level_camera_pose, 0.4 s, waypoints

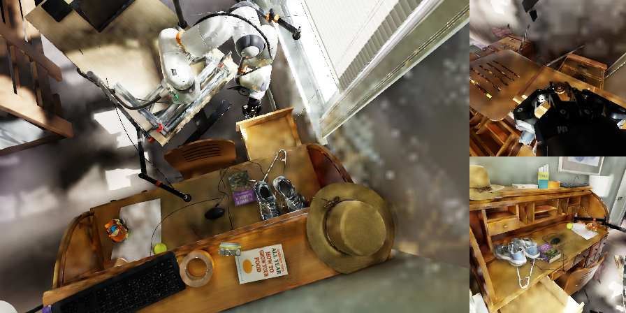R 84 1587 529, -23 71 -66, 83 50 25, 34. Camera 1642, 0 98 18, 100 0 0
R521897382477571434583550525034

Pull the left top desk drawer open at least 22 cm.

R520896387475573436583550525055
